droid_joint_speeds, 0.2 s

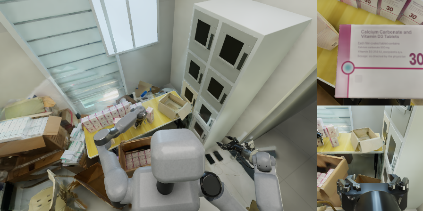R joints -132 51 110 122 49 -33 -53, 300 -445 264, 74 32 -60, 40 -92 0, 88. L joints -12 -64 56 -66 -155 -1 -80, 610 183 20, 14 17 -98, 75 -66 0, 41. Camera -119 21 1212, 63 -3 -77, -8 -100 -2

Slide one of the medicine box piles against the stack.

[0.00, 0.00, 0.00, 0.00, 0.00, 0.00, 0.00, 0.00, -0.01, -0.08, -0.07, 0.35, -0.06, -0.11, -0.01, 0.55]
